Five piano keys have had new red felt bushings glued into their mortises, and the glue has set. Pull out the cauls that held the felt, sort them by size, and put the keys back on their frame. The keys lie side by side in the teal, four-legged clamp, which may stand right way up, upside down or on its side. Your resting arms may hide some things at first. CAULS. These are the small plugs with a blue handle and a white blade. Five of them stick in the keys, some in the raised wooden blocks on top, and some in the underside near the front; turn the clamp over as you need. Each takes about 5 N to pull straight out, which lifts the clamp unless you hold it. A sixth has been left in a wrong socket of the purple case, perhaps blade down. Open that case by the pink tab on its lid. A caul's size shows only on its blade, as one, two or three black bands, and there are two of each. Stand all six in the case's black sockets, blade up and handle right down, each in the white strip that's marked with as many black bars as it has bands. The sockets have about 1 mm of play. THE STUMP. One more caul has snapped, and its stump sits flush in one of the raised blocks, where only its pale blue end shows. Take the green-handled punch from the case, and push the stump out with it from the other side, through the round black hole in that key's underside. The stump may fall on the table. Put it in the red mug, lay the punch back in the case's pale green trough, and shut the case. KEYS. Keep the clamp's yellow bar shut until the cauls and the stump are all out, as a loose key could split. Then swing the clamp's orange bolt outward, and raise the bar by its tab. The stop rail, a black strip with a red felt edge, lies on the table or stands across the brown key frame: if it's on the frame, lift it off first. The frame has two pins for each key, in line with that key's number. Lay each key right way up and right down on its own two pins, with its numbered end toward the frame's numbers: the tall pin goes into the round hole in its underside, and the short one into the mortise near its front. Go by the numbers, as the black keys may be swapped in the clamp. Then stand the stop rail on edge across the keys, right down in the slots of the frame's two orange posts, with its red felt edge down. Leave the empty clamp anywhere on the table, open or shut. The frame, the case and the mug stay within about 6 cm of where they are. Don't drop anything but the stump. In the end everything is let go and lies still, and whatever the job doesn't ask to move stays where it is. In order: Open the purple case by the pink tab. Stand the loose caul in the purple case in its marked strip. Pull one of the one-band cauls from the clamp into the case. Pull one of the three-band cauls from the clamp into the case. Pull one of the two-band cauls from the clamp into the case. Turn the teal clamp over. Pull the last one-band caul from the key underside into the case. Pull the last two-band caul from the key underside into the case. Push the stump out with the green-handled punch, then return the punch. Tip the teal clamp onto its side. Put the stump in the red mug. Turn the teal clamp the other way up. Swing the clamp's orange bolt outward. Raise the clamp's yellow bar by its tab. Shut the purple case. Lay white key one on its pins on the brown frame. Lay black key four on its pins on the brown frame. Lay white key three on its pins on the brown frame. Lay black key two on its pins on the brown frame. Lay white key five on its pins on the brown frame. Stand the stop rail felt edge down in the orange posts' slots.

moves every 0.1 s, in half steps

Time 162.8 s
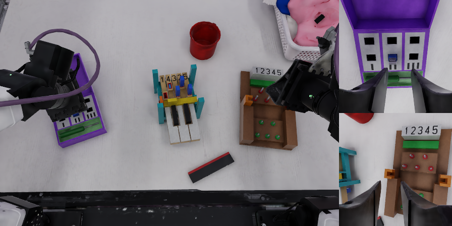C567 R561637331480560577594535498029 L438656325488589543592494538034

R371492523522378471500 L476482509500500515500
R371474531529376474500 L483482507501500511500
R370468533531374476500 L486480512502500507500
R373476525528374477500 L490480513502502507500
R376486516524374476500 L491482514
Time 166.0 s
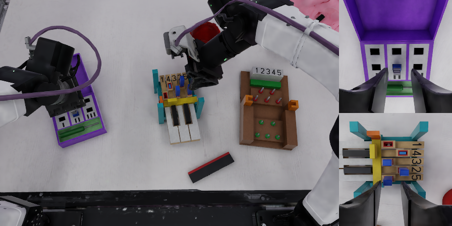C567 R509644337434574490486501599029 L435656328483588545593499537034

R497498491 L497538484
R497498489 L498528487
R497504489 L498522487
R498504493 L497522482
R498506499 L496522480495500503500
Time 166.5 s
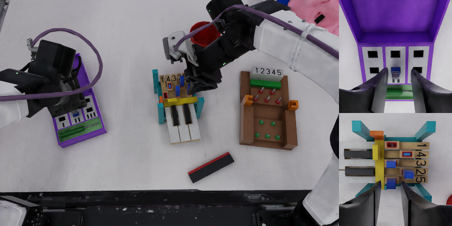C567 R509646336434574489485502599029 L435658329483587545593498537034

L496524480493500502500
R499504504 L495520482493500502500
R499506502 L497512489
R499512502 L499504496
R500508500
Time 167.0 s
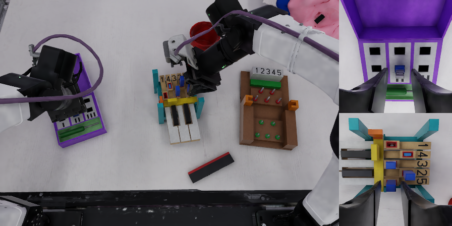C567 R509648336433574489485501599029 L434661326482589543593500537034

hold
hold
hold
hold
hold
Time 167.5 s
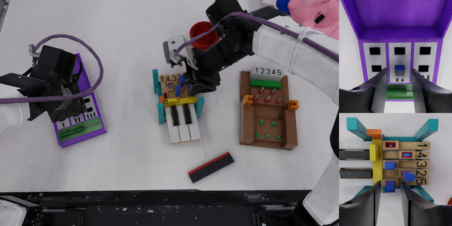C567 R509649336433574490485500599029 L434661326482589543593500537034

hold
R502496501
R502496501
R502496501 L500500500500500500466
R502496501 L500500500500500500466
L500500500500500500479
L500500500500500500488
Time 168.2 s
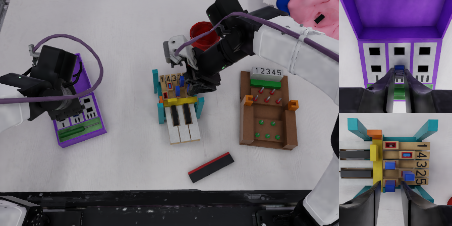C567 R509648336433573490485500599029 L434661326483589543593500538013

L500500500500500500488
L500500500500500500488
L500486500
L500472500
L500450500
L500428500
L501402503
L503386505
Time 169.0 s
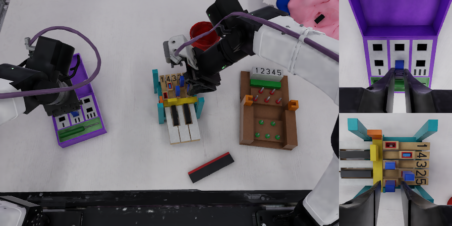C567 R509648336433573490485500599029 L434654327482589542593501538013

L522406536
L537434564
L537486557
L527526540
L512542514
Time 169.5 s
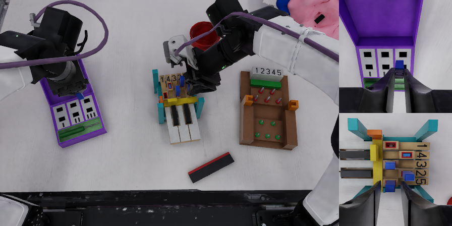C567 R509648336433573490485500599029 L439648336483590541593501538013

L507538513
L505528510506500500490
L504516508
L505502510506500502490
L503498509506500502490
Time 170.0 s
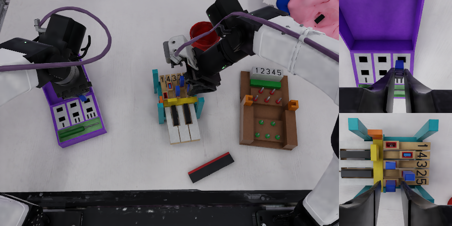C567 R509648336433573490485500599029 L439652336483589541592500538013

L503500505
L503500505
hold
hold
hold
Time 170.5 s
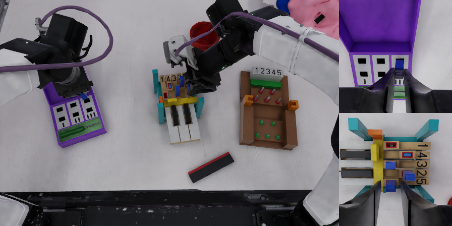C567 R509648336433573490485500599029 L440652337482588543592500538013

hold
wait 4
L503504499497502501490
L506508500493504502490
L506508500493504502490
L504502501
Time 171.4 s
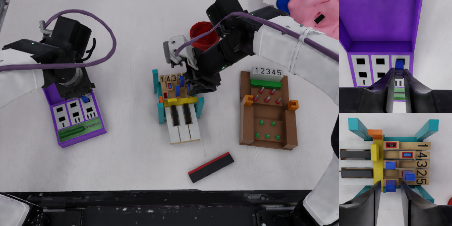C567 R509648336433573490485500599029 L440655337481589541593502538013

L501492503
L501486504
L501488504
L501488504
L501490504
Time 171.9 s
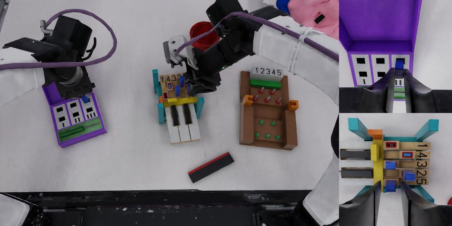C567 R509648336433573490485500599029 L440654337481590540593503537013

L501492504
L501496503
L501496503
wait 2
L501504503
L501510503498500499490
L503516503
L503522503496500501490
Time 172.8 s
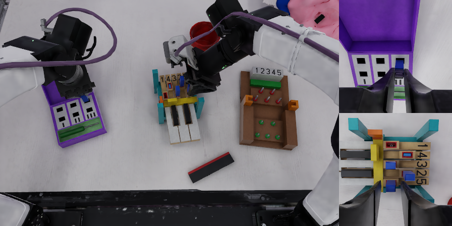C567 R509648336433573490485500599029 L440654337481590540593503537013

L501528503498500499490
L501528503503500499490
L502526501
L501532498
L499536497
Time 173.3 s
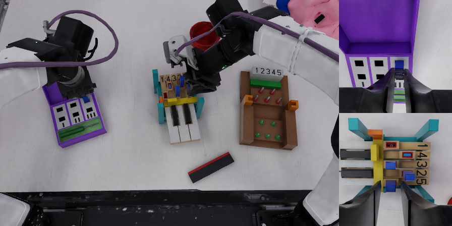C567 R509648336433573490485500599029 L441656337481590540593504536013

L498538499
L500534500
L501530498
L501526498
L501524498
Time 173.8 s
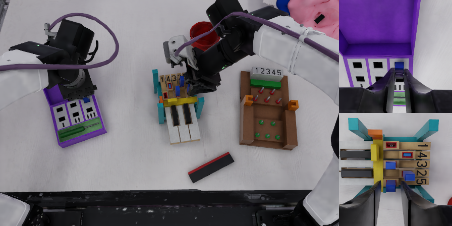C567 R509648336433573490485500599029 L441658337481590540593503536013

L500524500
L501524498
L500520500
L500512500
L500504500
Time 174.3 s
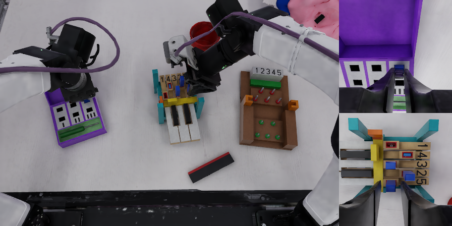C567 R509648336433573490485500599029 L441661337482590540593503536013

hold
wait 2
L500500500503498499516
L500500500503498499516
L500500500503498499514
L499498496
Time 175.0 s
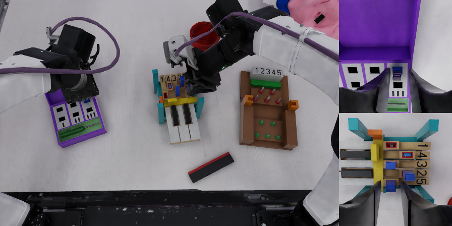C567 R509648336433573490485500599029 L441661338482589542593502536027

L496498492
L497498491
L496498492
L498476493
L498454493
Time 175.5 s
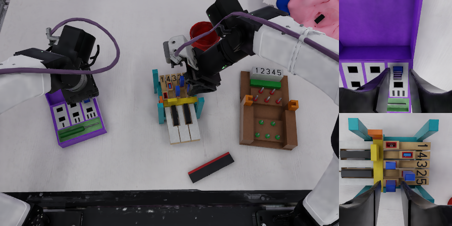C567 R509648336433573490485500599029 L441661337482590540593502537027

L509426499505512497516
L523398513515524492516
L549386530528552484512
L571386535538576478500
L587412538543594476500
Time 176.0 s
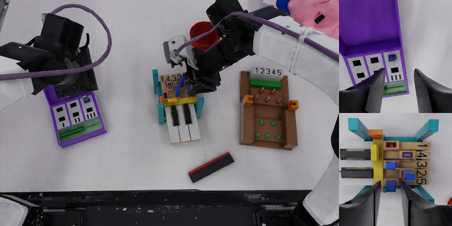C567 R509648336433573490485500599029 L444649337493587548597495523043

L596436541550602474500
L599466537552608474500
L601480538553610472500
L603472545558610470500
L604462549563610465500
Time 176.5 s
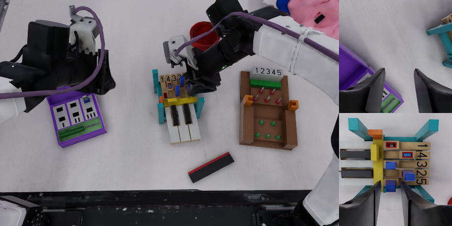C567 R509648336433573490485500599029 L460644341543569558589478459043

L607468546563610465500
L606476537563612465500
L603484532563612465500
L600488527566612462500
L590482528564600463500
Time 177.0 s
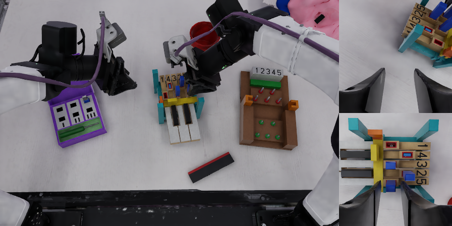C567 R509648336433573490485500599029 L475649344579549536551478417043

L578470531564588463500
L555456526553562471500
L534452519540542479500
L519456512529526486500
L513462512523516488500
